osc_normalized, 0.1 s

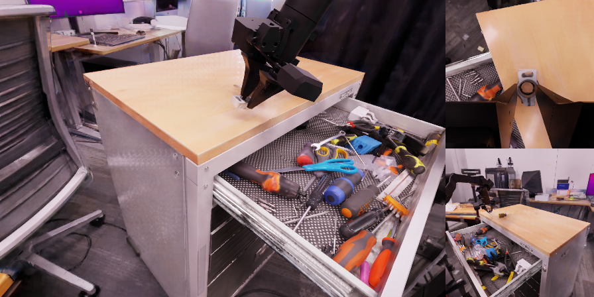R 424 293 43, 27 29 -92, 94 -27 19, 20. Camera 170 590 200, 60 -57 -57, -66 -75 6

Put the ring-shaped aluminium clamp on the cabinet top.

[0.014, -0.003, -0.001, 0.002, -0.004, -0.005, 1.00]
